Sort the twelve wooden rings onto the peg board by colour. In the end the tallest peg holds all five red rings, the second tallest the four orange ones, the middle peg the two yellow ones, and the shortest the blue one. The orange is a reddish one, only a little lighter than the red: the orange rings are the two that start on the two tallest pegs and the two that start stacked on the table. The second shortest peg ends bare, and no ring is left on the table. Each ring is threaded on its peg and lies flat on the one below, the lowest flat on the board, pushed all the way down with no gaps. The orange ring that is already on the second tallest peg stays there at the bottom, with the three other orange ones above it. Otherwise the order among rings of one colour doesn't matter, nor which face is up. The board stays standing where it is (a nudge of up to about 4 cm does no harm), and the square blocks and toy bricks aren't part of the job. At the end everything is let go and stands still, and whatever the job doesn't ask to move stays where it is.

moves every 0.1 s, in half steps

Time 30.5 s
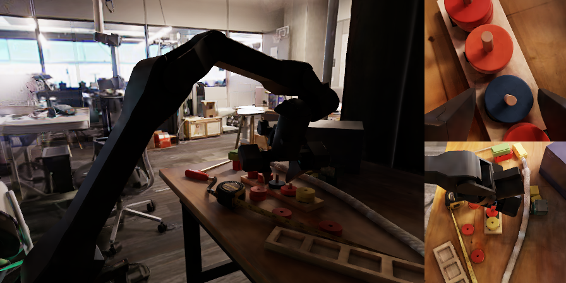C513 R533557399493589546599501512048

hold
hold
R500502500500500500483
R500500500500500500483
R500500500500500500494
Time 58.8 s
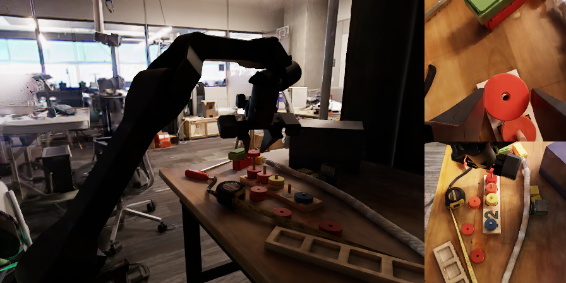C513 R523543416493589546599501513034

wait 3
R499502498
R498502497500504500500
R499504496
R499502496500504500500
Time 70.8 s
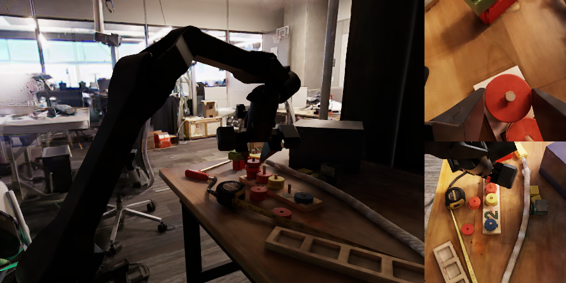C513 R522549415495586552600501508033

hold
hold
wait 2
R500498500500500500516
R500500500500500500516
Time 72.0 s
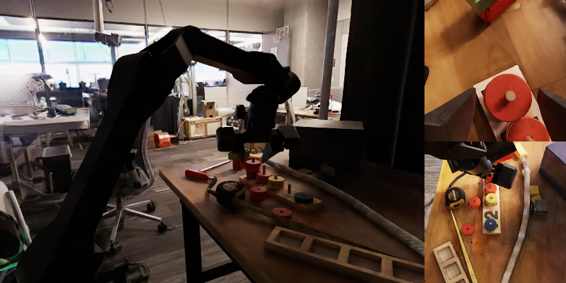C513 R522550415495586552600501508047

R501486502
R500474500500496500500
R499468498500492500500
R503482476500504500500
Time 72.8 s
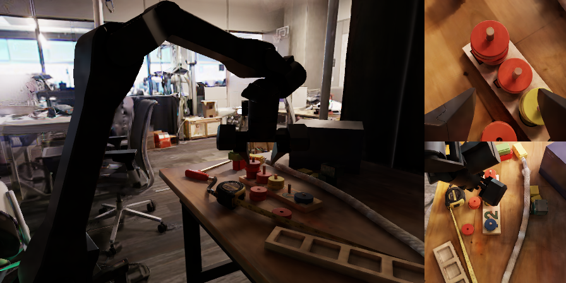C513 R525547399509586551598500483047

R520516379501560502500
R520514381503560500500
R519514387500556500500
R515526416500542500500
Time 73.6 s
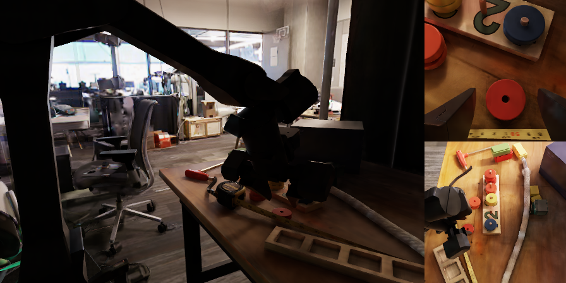C513 R530556370533585540578500437047

R500504497
hold
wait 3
R497510502
R496522501
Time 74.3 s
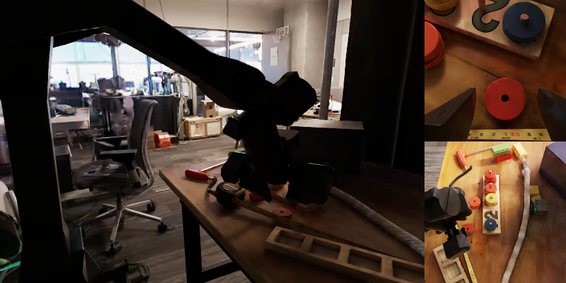C513 R530557370534585540577499437047

R496526501
R500524500
R500514497
R499506498
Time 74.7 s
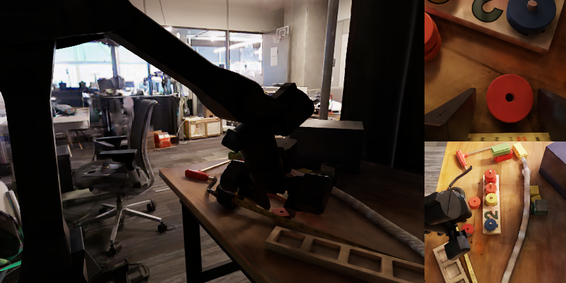C513 R530561370534585540577499437047

hold
hold
hold
R502502499501500502483
R501500502501500502483
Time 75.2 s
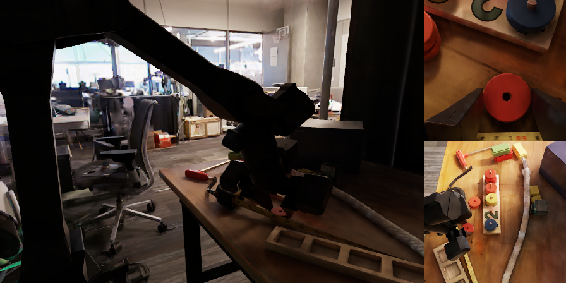C513 R530561370533585541577500437035

R500500500500500500494
hold
hold
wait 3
R500494500
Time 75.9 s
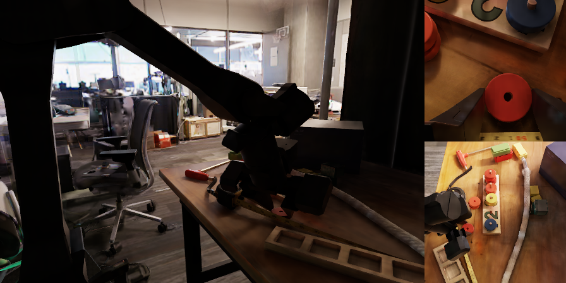C513 R530561370533585540577500437033

R500488500
R500476500
R500468500
R498460511500494500500
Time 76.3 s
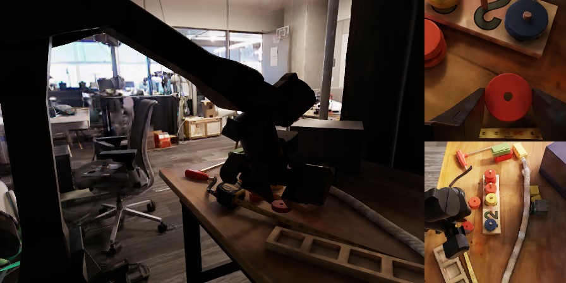C513 R530556370533585541578500437033

R497454524500488500500
R490458558500472500500
R486464585500458500500
R482472610497446500500
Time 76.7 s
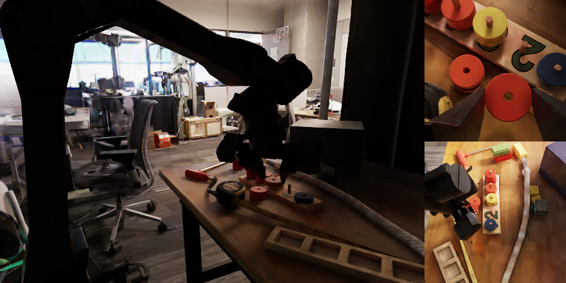C513 R528549380525585546587501451033

R480474619499442498500
R480476619499442498500
R480476614500442500500
R485484594500452500500
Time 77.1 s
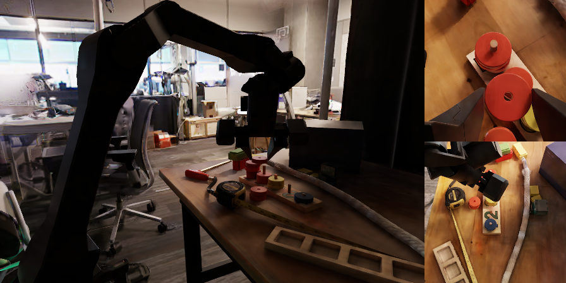C513 R524544406503585552600501493033

R486492578500460500500
R492496552499474498500
R494500536499482498500
R497500517500492500500
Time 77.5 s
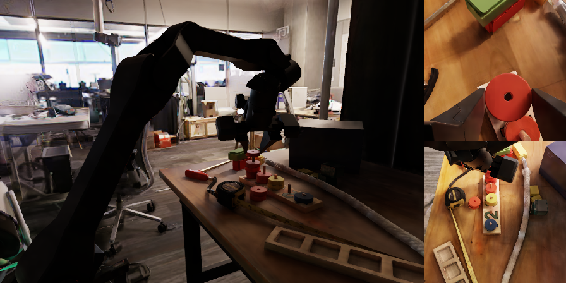C513 R522543416494585552599501511033

R501500504
hold
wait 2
R502502496500506500500
R503504493500510500500
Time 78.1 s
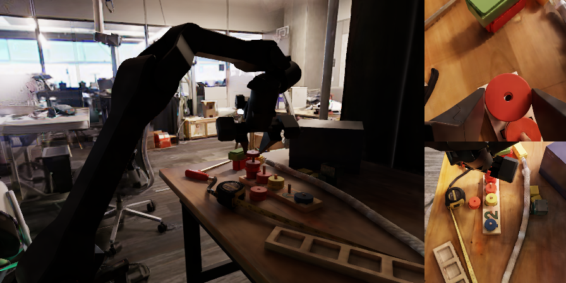C513 R522544416494585552600501509033

R502504496500508500500
R500506500
R500508500
R498508501
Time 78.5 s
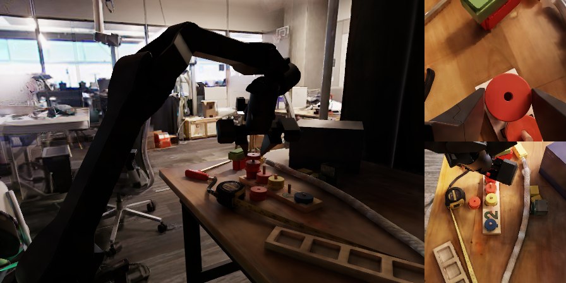C513 R522545415495585552600501506033

R498510501
R498512501
R500508500
hold
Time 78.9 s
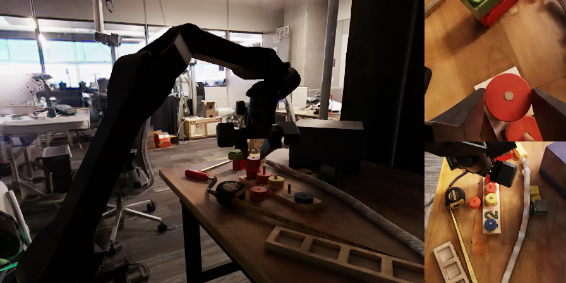C513 R522547415495585552600501506033

hold
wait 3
R500498500500498500516
R500498500500498500516
R500500500500500500508
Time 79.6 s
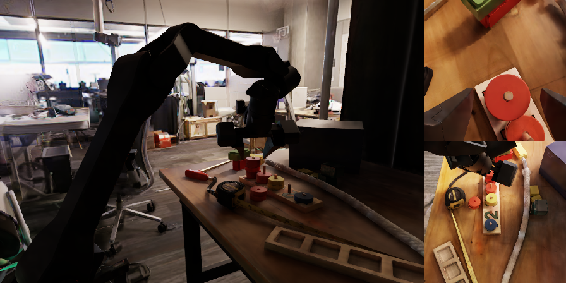C513 R522547415495585552600501507049

hold
hold
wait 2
R500488500
R500476500
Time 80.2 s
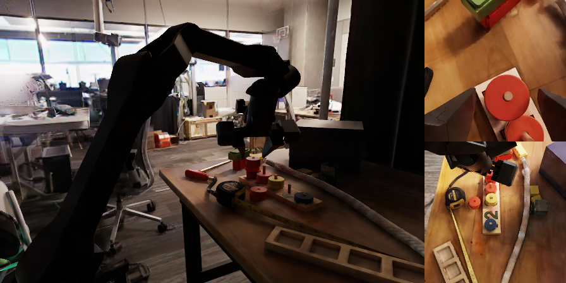C513 R522546415495585552600501507048

R501482487500518500500
R501500473500538500500
R503516456501562502500
R501516446503576500500
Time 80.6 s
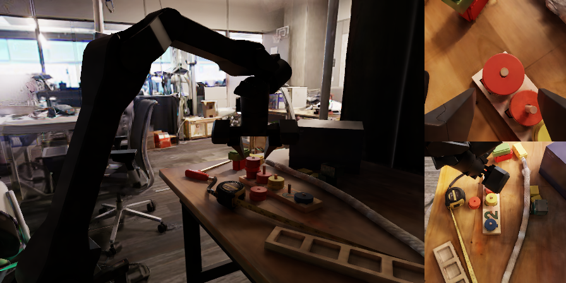C513 R522545409511586550597501477048

R501518436501590502500
R502518430501598502500
R501520436500590500500
R501520443502578499500
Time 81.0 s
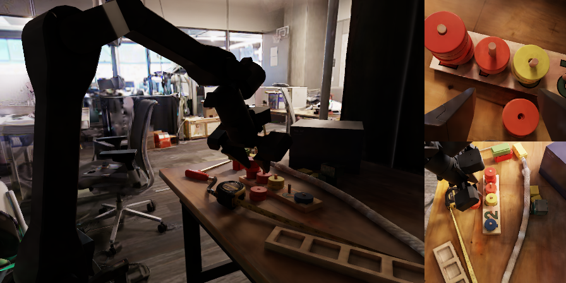C513 R523549396540586533565498424048

R500522461502552499500
R499526474500534500500
R500520486500518500500
R499514491500512500500
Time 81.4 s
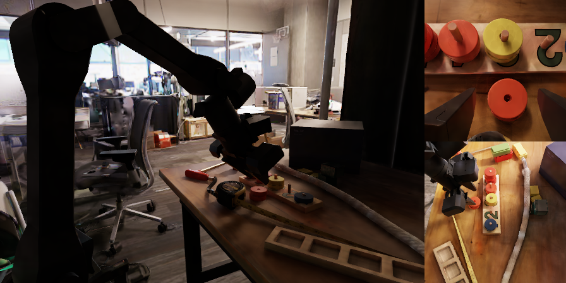C513 R523553392547585523547498412048

R502506496500506500500
hold
hold
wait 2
R498512501
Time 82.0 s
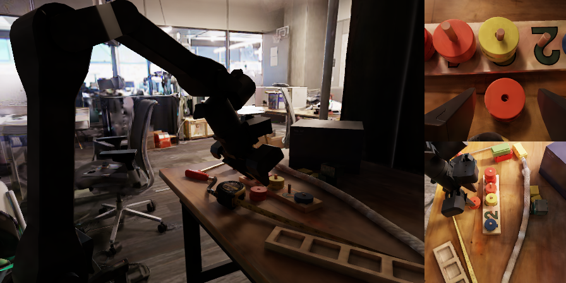C513 R523553391548585522546497411048

R498522504
R498526501
R500524500
R500514500
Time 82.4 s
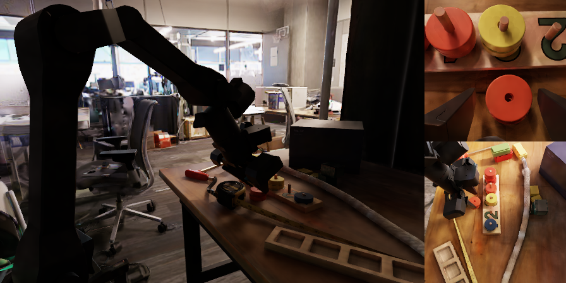C513 R523558391548585522546498411048

R500506500
hold
hold
hold
R502500499500502500482
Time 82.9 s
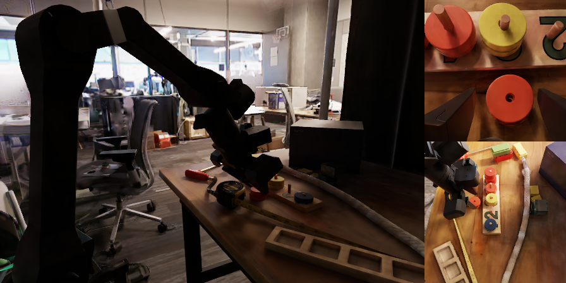C513 R523558392548585522545498411042

R500500500500500500482
R499500498500500500493
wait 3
R502500499500500500507
hold
R498494501
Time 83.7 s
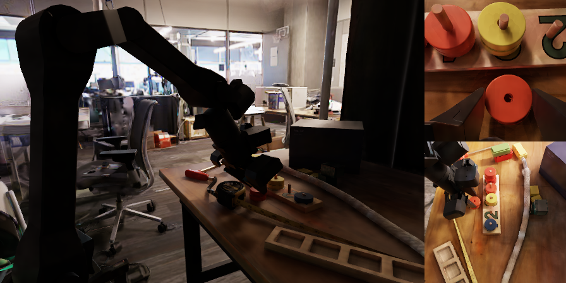C513 R523558391548585522545498411033

R500488500
R501474502
R501466502
R502470506502490499500
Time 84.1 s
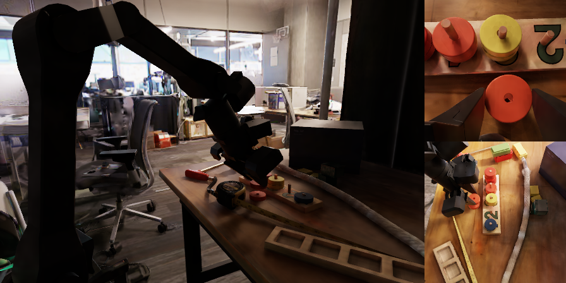C513 R523554392548585522546498411033

R502476510500480500500
R505474518500460500500
R509468528500446500500
R512470538499424498500
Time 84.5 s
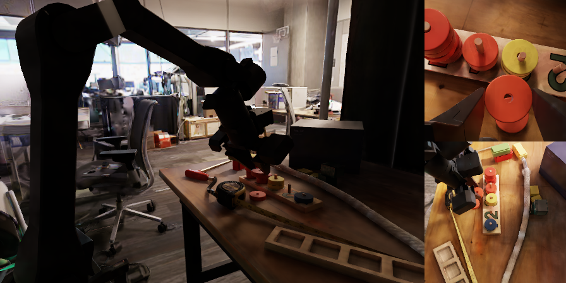C513 R525548396538585536570499429033

R514470544499410498500
R513482542499410498500
R510494539500416500500
R509498533500432500500
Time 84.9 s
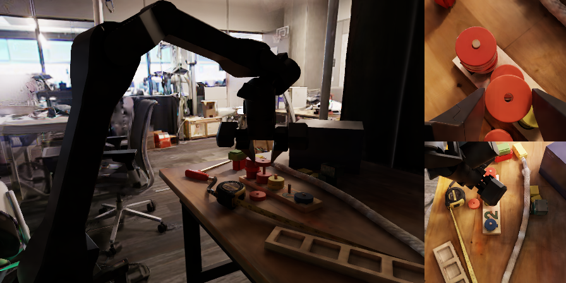C513 R526546404510585551598501480033

R507496527500444500500
R504500517500466500500
R502504510500482500500
R502504503500494500500
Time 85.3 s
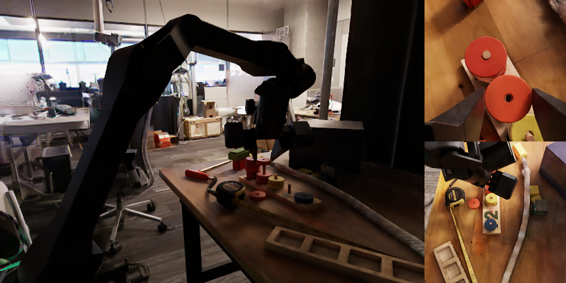C513 R527546407498585552600502502033

hold
hold
hold
hold
R502502499500504500500
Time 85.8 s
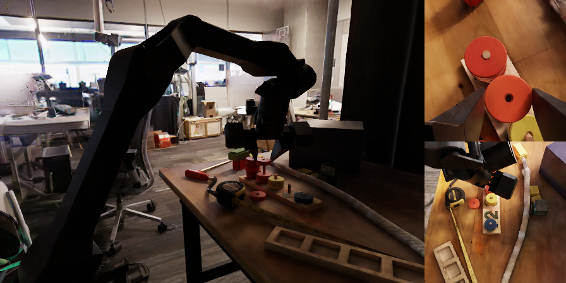C513 R527546407497585552600502502033

R505502497500510500500
R502504499500506500500
R500506497
R499508498
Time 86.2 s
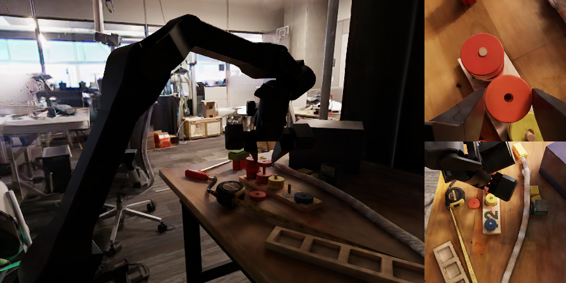C513 R527547407499585552600502499033

R502510499
R503508500
R500512500
R500514500
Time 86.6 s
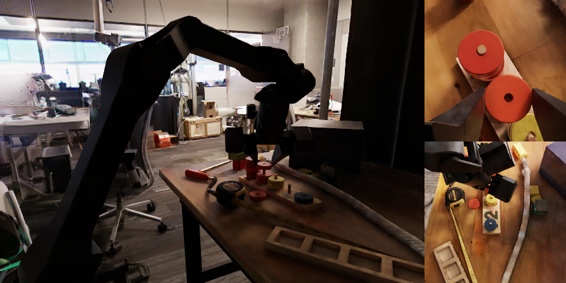C513 R527549407499585552600502499033

R500514500
R502514499
R500514500
R500508500
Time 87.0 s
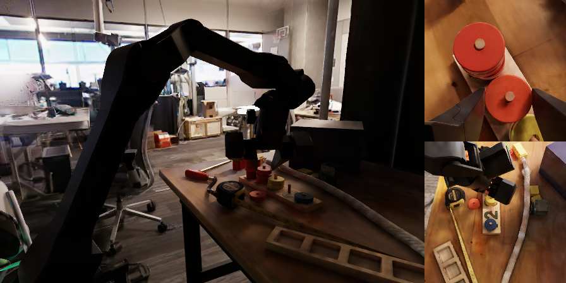C513 R527552407499585552600502499033

hold
hold
hold
R500500500500500500516
R502500499500502500516
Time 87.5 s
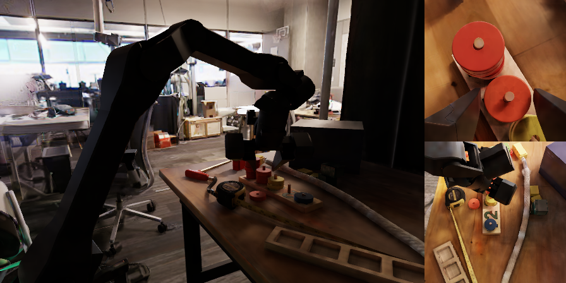C513 R527552407499585552600502499046

R500500500500500500508
hold
hold
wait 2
R500494500
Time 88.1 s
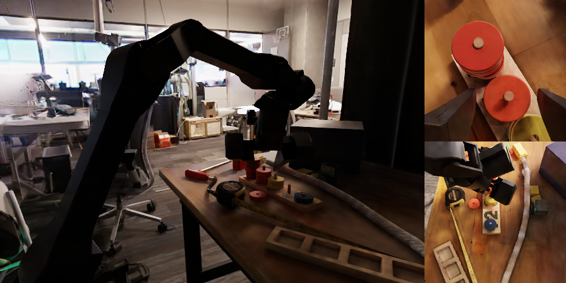C513 R527552407499585552600502499047

R497486500500498500500
R500474500500494500500
R500468500500492500500
R497480492500516500500
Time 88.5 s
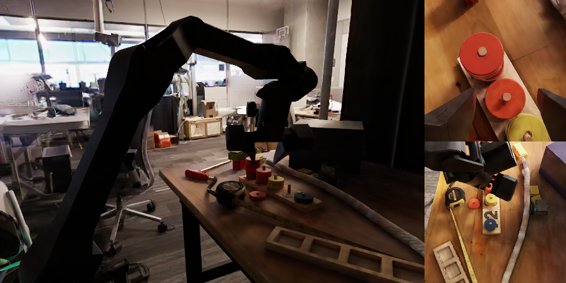C513 R527547406498585552600502501047

R493500483497540502500
R492508474496566505500
R491506467496580505500
R490510461496600505500
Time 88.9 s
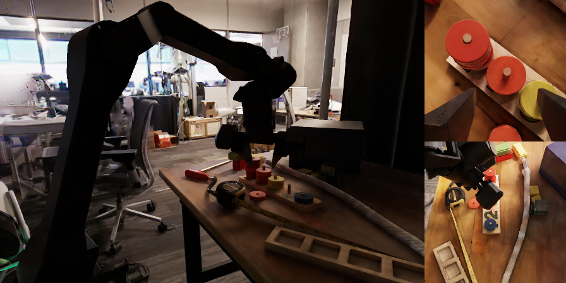C513 R526548402516587547593503464047

R486510456493612505500
R489516459495598503500
R490522465496580505500
R492526474498558504500
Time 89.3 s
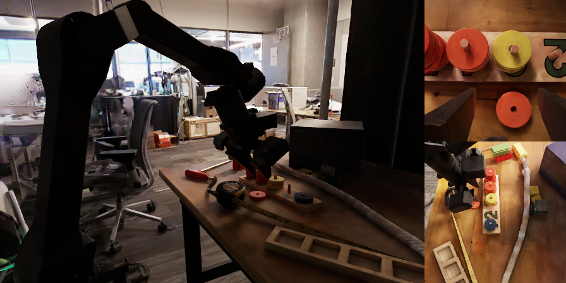C513 R525551395539589523551499414047

R493524480498544501500
R494522485497532502500
R496518488498528501500
R497512492498518501500
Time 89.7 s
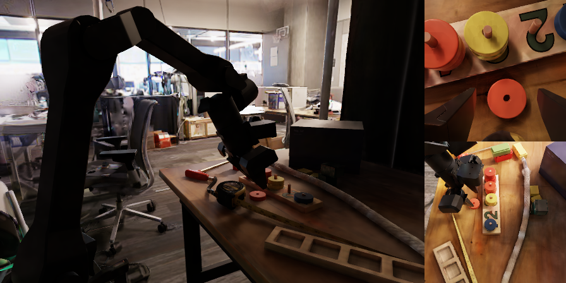C513 R523555391543590509525498403047

R498510494498512501500
R499504498
hold
hold
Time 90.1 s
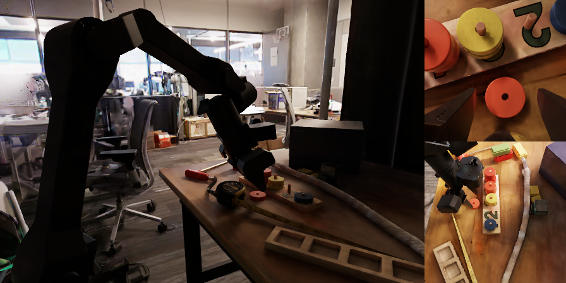C513 R523556390543590507521497402047

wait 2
R498512501
R500520503
R498526501
R500522500
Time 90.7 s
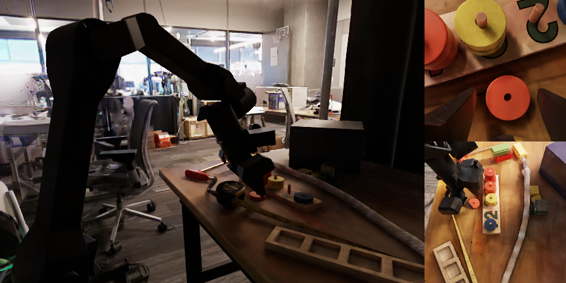C513 R523559391543590507521497402047

R500514500
R500506500
hold
hold
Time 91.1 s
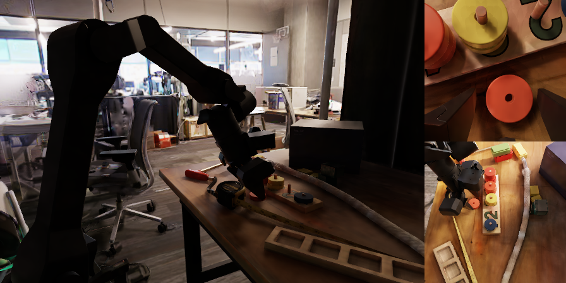C513 R523560391543590507521497402047

R500500500500500500483
R500500500500500500483
R500502500500500500494
hold
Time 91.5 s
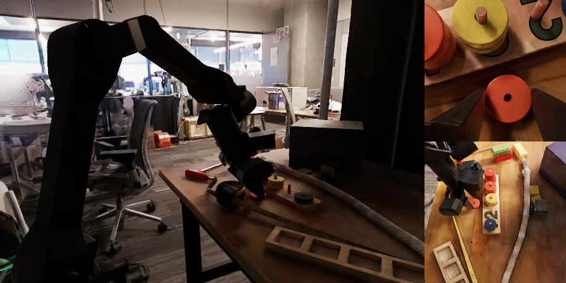C513 R523561391543590507521497402033

hold
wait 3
R499490498
R500480500
R500464500
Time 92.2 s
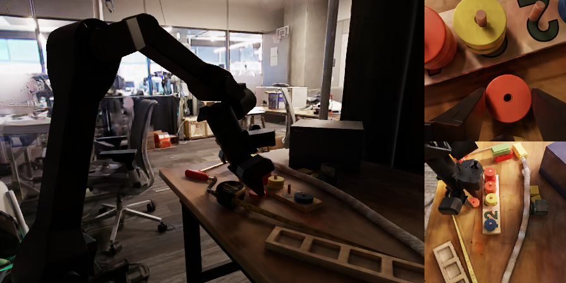C513 R523558391543590506521497402033

R500452500
R502462503502490499500
R503476508502482499500
R505482514500470500500
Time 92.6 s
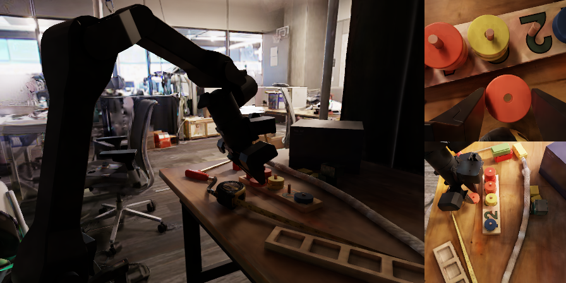C513 R523552392542590510529497404033

R506474515500464500500
R510472525499440498500
R510474532499422498500
R511476536499408498500
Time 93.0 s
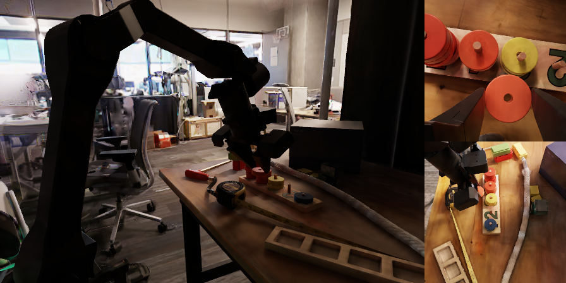C513 R525548397533590527567498426033

R511478536500406500500
R510486535500410500500
R510490532502414499500
R508496529500424500500
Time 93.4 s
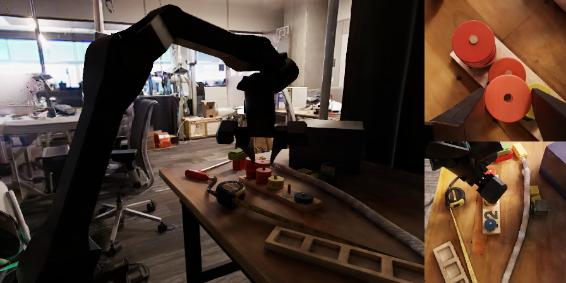C513 R526546403509590542598501478033

R507496524500434500500
R507496520500450500500
R503500515500458500500
R501502509500474500500
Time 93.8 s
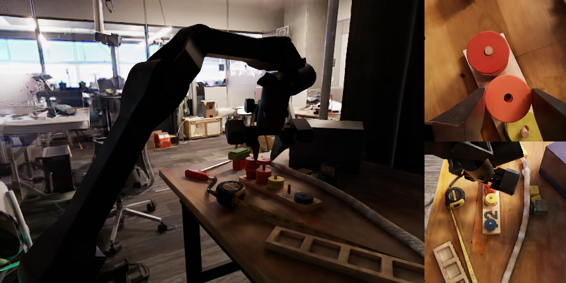C513 R527546407493590542599502512033

R502502506502486499500
hold
hold
hold
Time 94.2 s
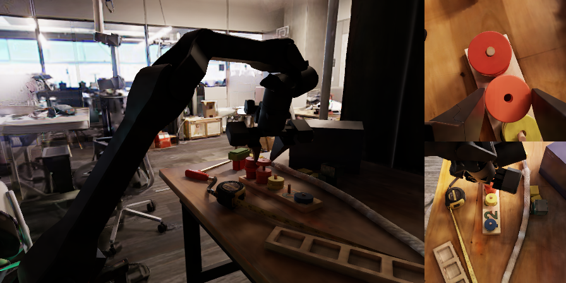C513 R527546407491590542599502516033

hold
R502500499500506500500
R502502496500512500500
R499506496500510500500
R499508498
